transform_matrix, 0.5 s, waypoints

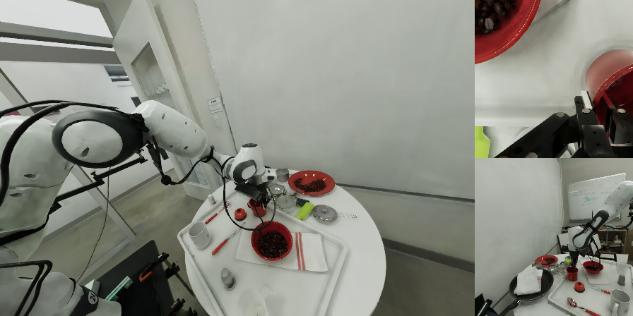R 671 -84 75, 1 1 -100, 1 100 1, 8. Camera 304 -470 592, 55 74 -38, 71 -66 -25
matrix: -1.000 0.008 0.007 0.671 0.008 1.000 0.005 -0.084 -0.007 0.005 -1.000 0.075; gripper: 0.008

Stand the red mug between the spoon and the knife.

matrix: -1.000 -0.001 0.008 0.660 -0.001 1.000 0.005 -0.078 -0.008 0.005 -1.000 0.121; gripper: 0.000
